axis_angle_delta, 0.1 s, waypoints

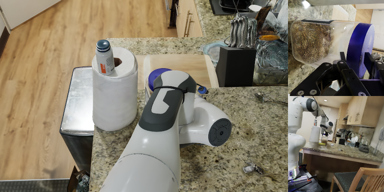R 625 316 176, 42 72 -56, 28 48 83, 38. Camera 134 7 903, 46 40 -80, 66 -75 1

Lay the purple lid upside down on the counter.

position: 0.4 0.1 -0.1; rotation: -0.75 0.57 -0.33 0.3; gripper: 0.0
